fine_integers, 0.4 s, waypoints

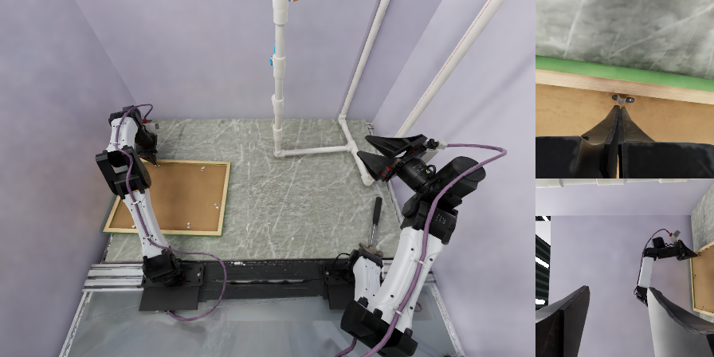R 230 -256 422, 86 50 -1, -1 0 -100, 52. L 460 469 40, 16 1 -99, 12 -99 1, 0. Camera -123 6 855, 52 -3 -86, -2 -100 2
22996,-25562,42228,-14180,8249,-8021,5230,45985,46905,3954,31211,1918,2495,0

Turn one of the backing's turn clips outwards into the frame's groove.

22996,-25562,42234,-14194,8231,-8043,5250,44948,46273,38,30878,1137,1219,0
